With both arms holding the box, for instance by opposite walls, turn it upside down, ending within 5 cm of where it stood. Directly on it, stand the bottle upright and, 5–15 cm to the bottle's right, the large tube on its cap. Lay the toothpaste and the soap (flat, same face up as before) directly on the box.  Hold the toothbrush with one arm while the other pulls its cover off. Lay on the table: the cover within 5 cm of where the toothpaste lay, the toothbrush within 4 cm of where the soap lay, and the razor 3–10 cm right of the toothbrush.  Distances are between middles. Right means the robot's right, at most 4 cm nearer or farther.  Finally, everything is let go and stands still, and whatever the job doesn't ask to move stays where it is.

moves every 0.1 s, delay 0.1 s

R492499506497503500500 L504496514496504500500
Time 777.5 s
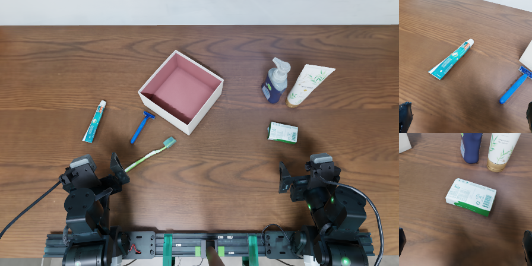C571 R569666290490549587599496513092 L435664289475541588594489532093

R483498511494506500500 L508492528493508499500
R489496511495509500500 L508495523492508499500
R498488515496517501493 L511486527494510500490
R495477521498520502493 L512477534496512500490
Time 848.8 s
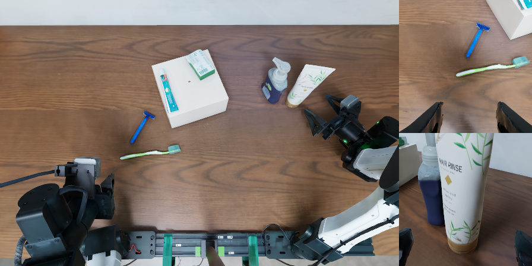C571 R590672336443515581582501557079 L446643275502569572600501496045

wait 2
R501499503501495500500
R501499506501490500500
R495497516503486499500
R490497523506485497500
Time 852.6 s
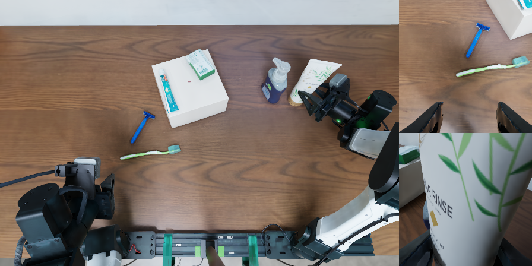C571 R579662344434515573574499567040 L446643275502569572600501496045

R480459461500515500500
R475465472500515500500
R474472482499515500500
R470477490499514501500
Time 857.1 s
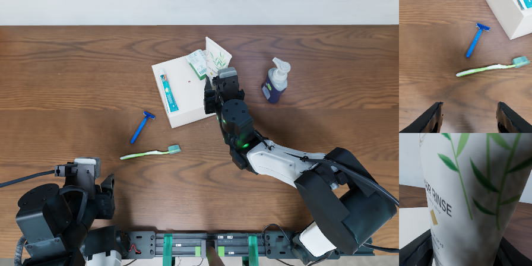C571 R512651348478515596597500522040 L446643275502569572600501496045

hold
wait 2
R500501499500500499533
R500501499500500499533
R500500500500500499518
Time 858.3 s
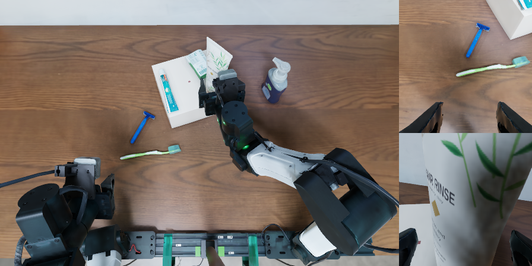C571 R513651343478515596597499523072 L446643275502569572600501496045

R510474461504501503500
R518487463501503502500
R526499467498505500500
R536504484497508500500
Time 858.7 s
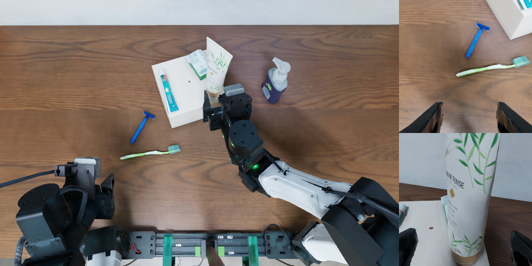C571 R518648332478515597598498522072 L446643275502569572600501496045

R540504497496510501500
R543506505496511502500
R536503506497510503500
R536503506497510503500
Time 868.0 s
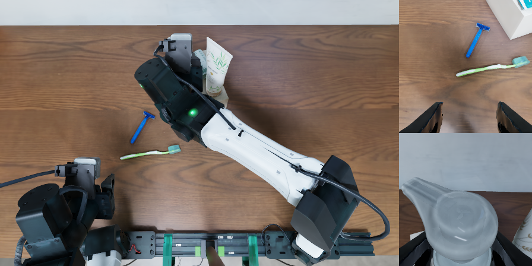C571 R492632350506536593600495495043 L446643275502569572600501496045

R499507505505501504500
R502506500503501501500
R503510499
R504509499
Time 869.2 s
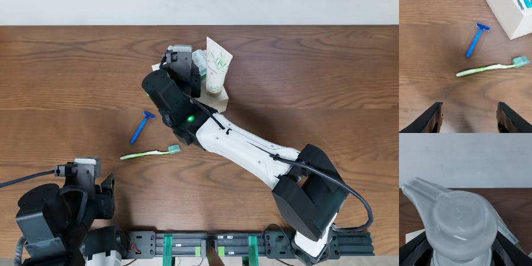C571 R491642352504532595600499496043 L446643275502569572600501496045

R504501499
R504501498
R503501498
R503501498
R504501498
R503501498
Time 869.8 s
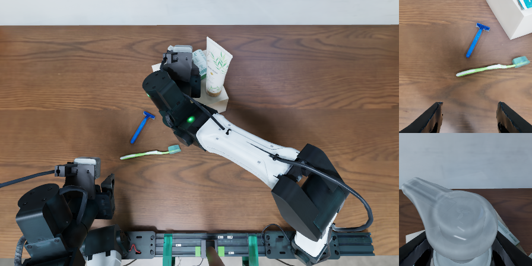C571 R491642352504532595600500495043 L446643275502569572600501496045

R503501498
R503501498
R503501498
R503501499
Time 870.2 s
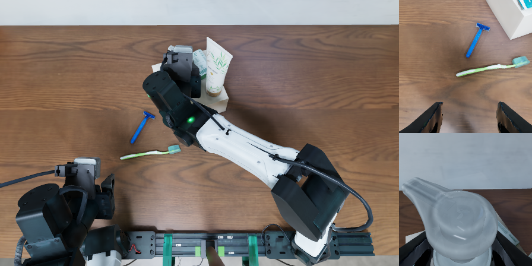C571 R491642352505531595600500495043 L446643275502569572600501496045

R502501499
R502501499
R502501499
R502501499
R502501499
R502501499
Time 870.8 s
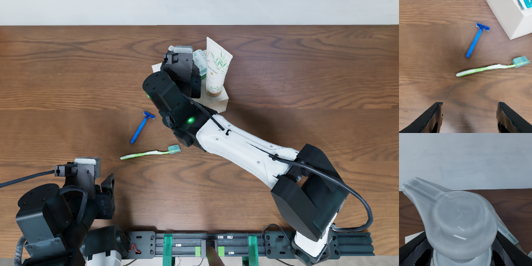C571 R491642352505531595600500494043 L446643275502569572600501496045

R501501499
hold
hold
R501501500499500499525
R501501500499500499525
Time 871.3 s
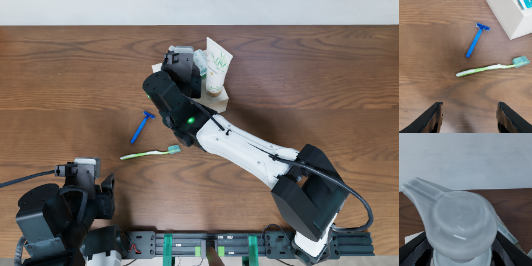C571 R493643351507532594600498493059 L446643275502569572600501496045

R498496501501499501514
R495495501
R494494502501498502500
R494495502500498502500
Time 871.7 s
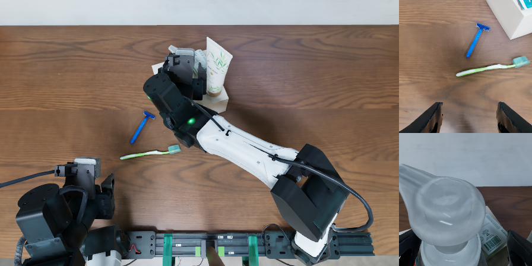C571 R493643351508532594600497492067 L446643275502569572600501496045

R496481491502498504500
R497467481504498506500
R498464469503499506500
R496466459503499505500
R495480457501499504500
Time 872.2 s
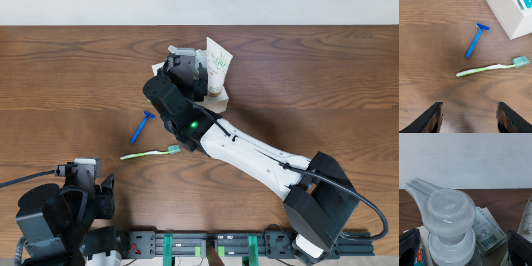C571 R492636344505531595600499496067 L446643275502569572600501496045

R496493458499499503500
R493505469495493502500
R489511477493488502500
R485515483490483502495
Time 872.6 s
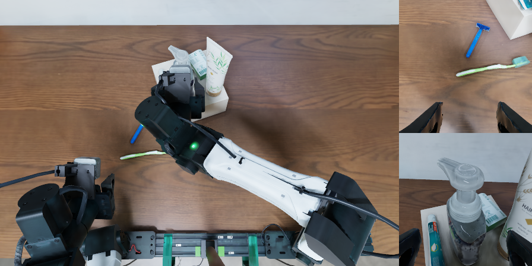C571 R490637333499535594600497502067 L446643275502569572600501496045

R480519483488479501495
R478519483488477499495
R478519482488475498500
R478517481488475498500
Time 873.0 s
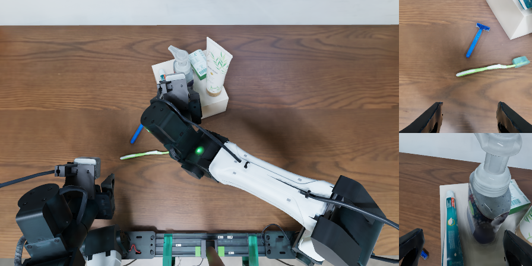C571 R484644328481547586597498523060 L446643275502569572600501496045

R480514482488475497500
R481512483488475497495
R480511483489475497495
R479509483490475497495
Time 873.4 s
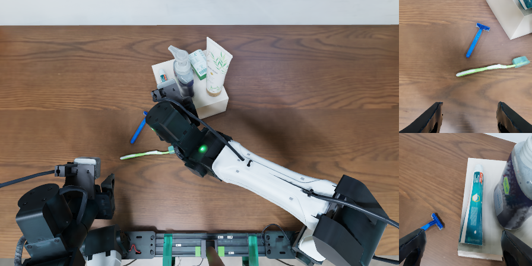C571 R480652323464561571588497548055 L446643275502569572600501496045

R477507482490475497500
R476506484491474497500
R474505486492474497500
R473510487492474496495
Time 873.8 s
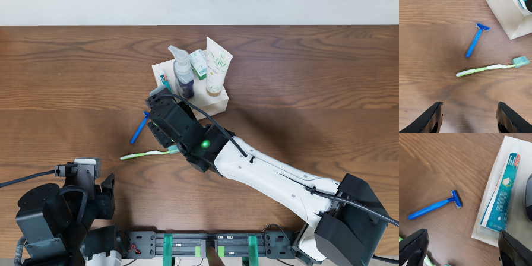C571 R476655317453570554574498567053 L446643275502569572600501496045

R474515486492475494495
R474516486492475493495
R475513486493475494500
R475512487494475494500
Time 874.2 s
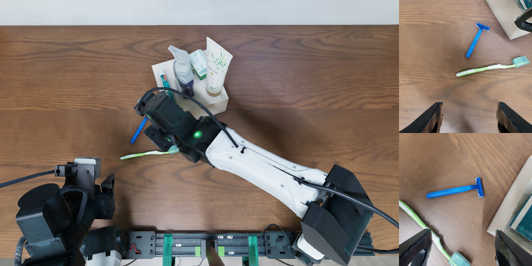C571 R471661312451579536556498583047 L446643275502569572600501496045

R476512488494475494500
R476513488495475493495
R476514487496475493495
R476514487497474493495
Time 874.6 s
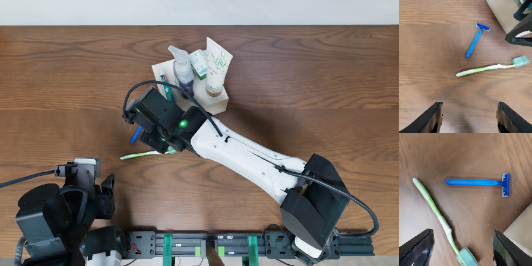C571 R467666309454587519536499593042 L446643275502569572600501496045

R476514486497474493500
R475514485498474493500
R473515483498474493500
R473515482499474493495
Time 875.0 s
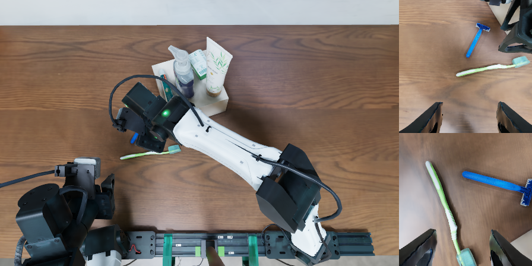C571 R463670306461592507516499599040 L446643275502569572600501496045

R474516482499474493495
R477518486500479495500
R479518490500485498500
R484518491499489499500
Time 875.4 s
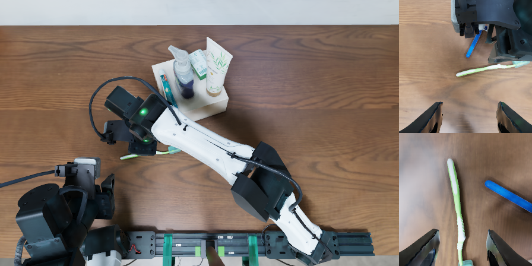C571 R458675302468595499494499600036 L446643275502569572600501496045

R487516492499492499500
R489514492499494499500
R489513492498495499500
R489513492498495499500
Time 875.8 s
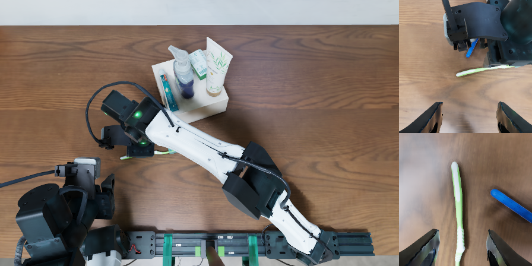C571 R456678302469595498489499599036 L446643275502569572600501496045

R489514493499495499500
R490513493499496499500
R491510493498497499500
R492508494
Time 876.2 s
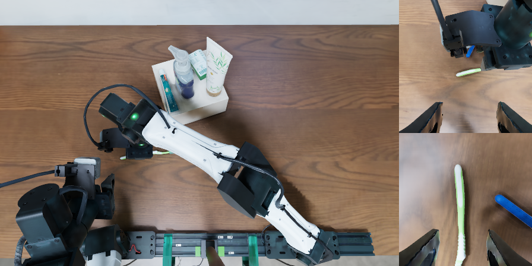C571 R455680301470595497487499599036 L446643275502569572600501496045

R493507495
R493507495
R493507495
R494507495
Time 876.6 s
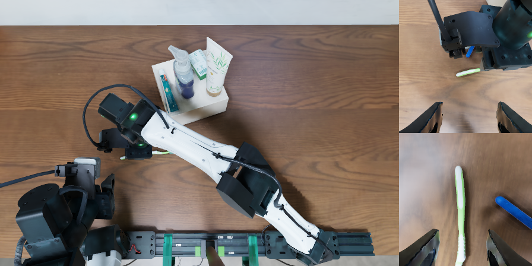C571 R454680301470595497487499599036 L446643275502569572600501496045

R496507495
R497503496
R497500498
R498498499
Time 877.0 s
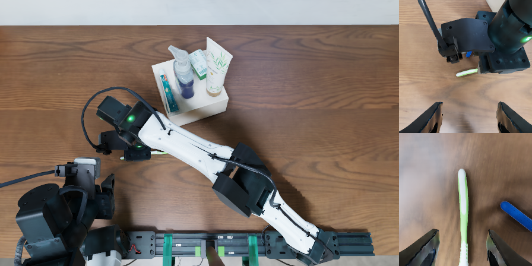C571 R454682300471596496486500599036 L446643275502569572600501496045

hold
hold
hold
hold
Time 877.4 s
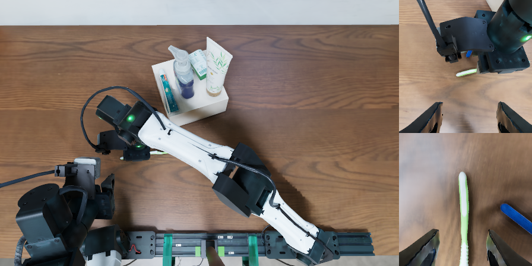C571 R453682300470595495486501599036 L446643275502569572600501496045

R498508500500499500500
R496516500
R493523500500498500500
R493528499
R494529498
R495526498
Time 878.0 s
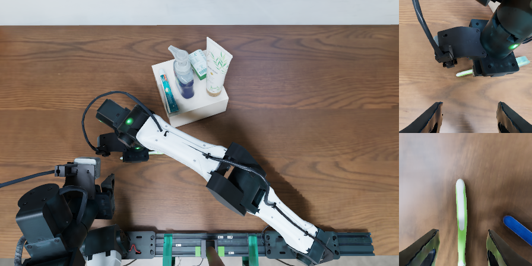C571 R450689300469595495484500599036 L446643275502569572600501496045

R499519498
R502514498
R503510498499500498492
R503509498500500498492
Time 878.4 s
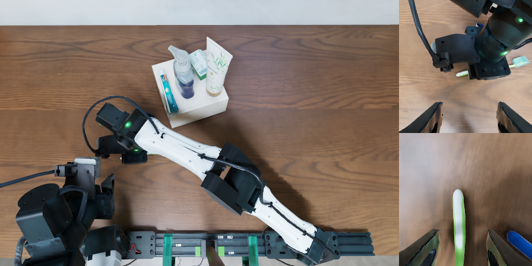C571 R449691300469595495483500599032 L446643275502569572600501496045

R503509499500500498484
R503507499500501498484
R503507499500501498486
R503507500500501498490
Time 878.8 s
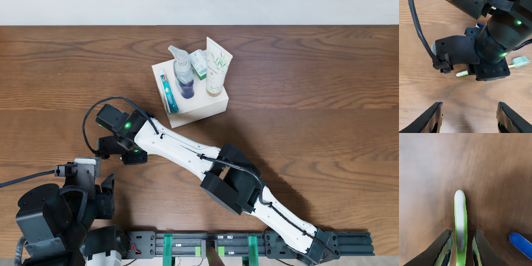C571 R449692299470595495483500599010 L446643275502569572600501496045

R503505500500501499492
R503505500500501499492
R503505500500501498495
R504504500
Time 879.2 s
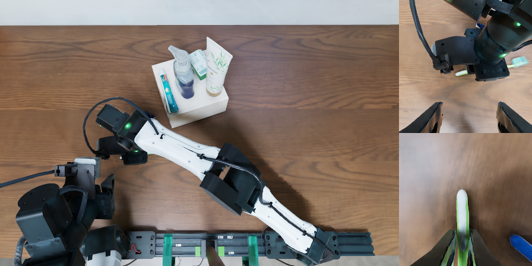C571 R449692300469595495483500599010 L446643275502569572600501496045

R503489501501501499491
R502474501501501501491
R500460502502502503491
R505453504502509504491
R507446508504516505491
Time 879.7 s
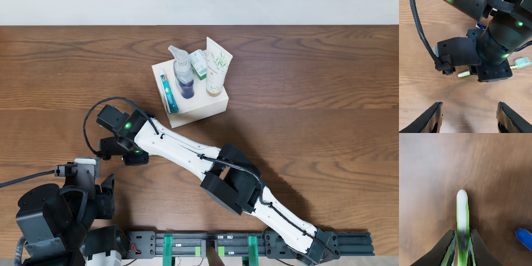C571 R452692298474596494487503599009 L446643275502569572600501496045

R512448509503523506491
R512452512504527507491
R514460513503529506491
R516466514502530505491
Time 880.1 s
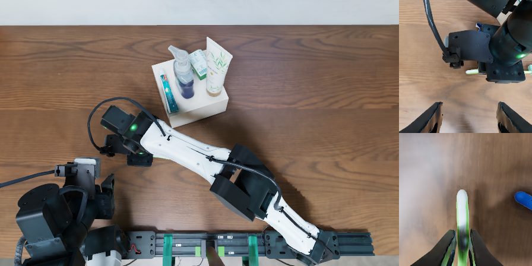C571 R458688298475597501509502600009 L446643275502569572600501496045

R516468514503530505492
R515466515503530505491
R515462516504531506491
R514461518505531507492
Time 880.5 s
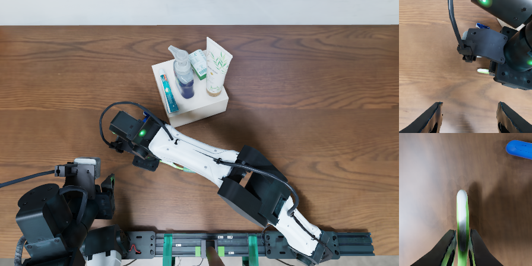C571 R465689297479598506535502594009 L446643275502569572600501496045

R515459519505531507492
R515459520505531507492
R515459520506532507492
R516459520506532507492
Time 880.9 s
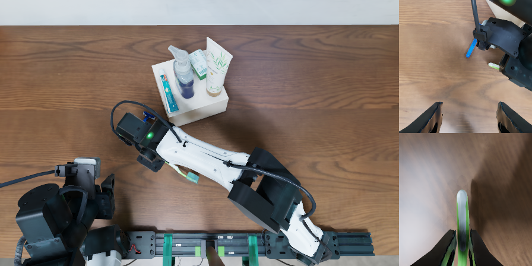C571 R471687299483598512557500582009 L446643275502569572600501496045

R516459519506532507491
R517459519506532507492
R518460519506532507492
R520461518506532506491
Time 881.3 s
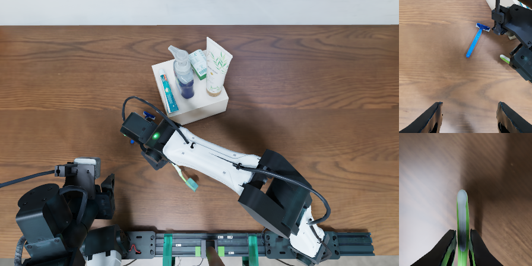C571 R477683301488598519579498561009 L446643275502569572600501496045

R520462517506532506491
R521462517506531506491
R520462517506531507491
R521462517506532506491
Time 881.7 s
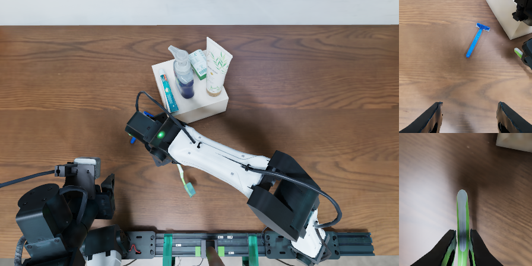C571 R483681302495597522592496540009 L446643275502569572600501496045

R520462517506531506492 L515505497500504500500
R519463517507531506491 L529509495499508500500
R512463517508524507492 L520509495
R510462516508521508491 L510510498500491500500
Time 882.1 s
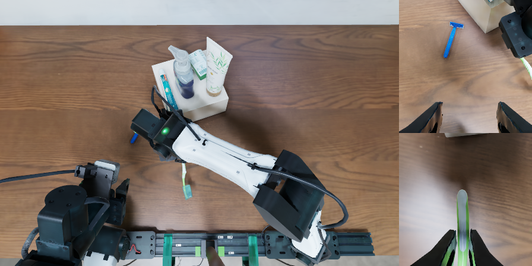C571 R489680303503597523599493514009 L458644273518570569597501474045

R509462515508520508492 L512512499501490500500
R511462515508521507491 L522513501501493500500
R508465515507516507492 L509508506503488499500
R508465516508516507492 L513508506503490499500
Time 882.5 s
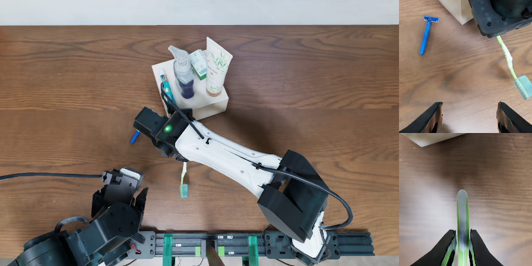C571 R493678304507597523600493498009 L467648270520572566595502469045

R509463516508517507492 L521509502503496499500
R510462515508518507491 L528512499502501500500
R506462516508516507491 L522510500502500500500
R505462516508515507492 L516511503502499500500
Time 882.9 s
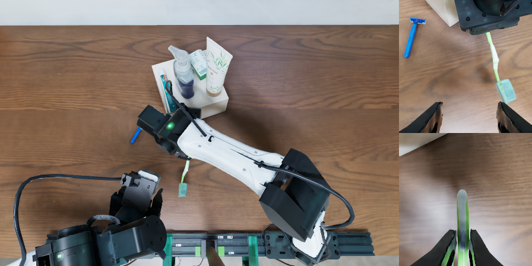C571 R497678304512597522598491485009 L475650269523571566594501467045

R503462517509514508491 L514512505502500500500
R501463517509513508492 L511513505
R501463517509511508491 L508513504501502503500
R500463517509509508491 L507512504500502504500
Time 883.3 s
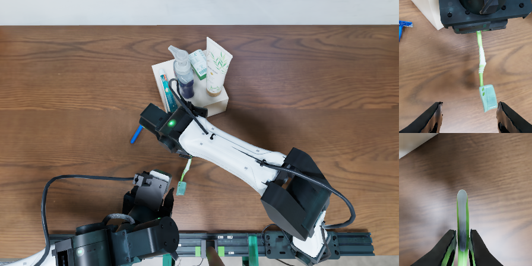C571 R499677305515597521596491474009 L481653271526570567594498466045

R499464516509508508491 L506511503500503505500
R499463516508508507491 L504512502500503505500
R500463515508508507491 L504512501500503504500
R499464516509507508492 L504512502499502503500
